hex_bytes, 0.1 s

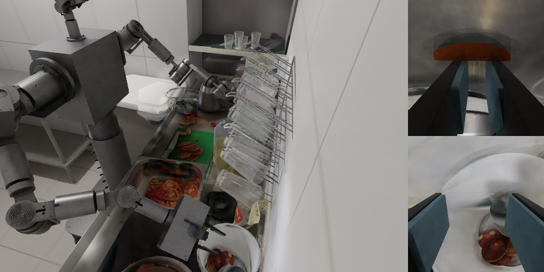R 35 676 358, 84 53 -15, -41 41 -81, 46. L 210 870 1327, 34 87 36, -72 0 69, 13. Camera 888, 0 63 78, 100 0 0

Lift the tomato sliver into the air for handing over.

8008008008008008007228198057F680E80E80DD4B
